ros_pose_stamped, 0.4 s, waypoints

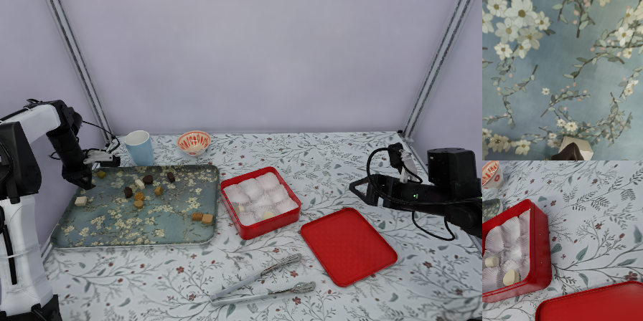R 315 -259 160, 67 53 -52, 29 -83 -48, 92. L 422 505 65, -2 -1 -100, -91 -42 2, 19. Camera -160 14 667, 75 4 -66, 3 -100 -3
right_pose: {position: {x: 0.3152, y: -0.2593, z: 0.1603}, orientation: {x: -0.870, y: -0.033, z: -0.397, w: 0.290}}
right_gripper: {position: 0.0920}
left_pose: {position: {x: 0.4222, y: 0.5054, z: 0.0653}, orientation: {x: 0.842, y: -0.540, z: -0.006, w: 0.010}}
left_gripper: {position: 0.0189}

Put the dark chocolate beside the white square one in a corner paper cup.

right_pose: {position: {x: 0.3152, y: -0.2592, z: 0.1604}, orientation: {x: -0.870, y: -0.034, z: -0.398, w: 0.290}}
left_pose: {position: {x: 0.3912, y: 0.3289, z: 0.1083}, orientation: {x: 0.833, y: -0.552, z: 0.023, w: 0.034}}
left_gripper: {position: 0.0166}
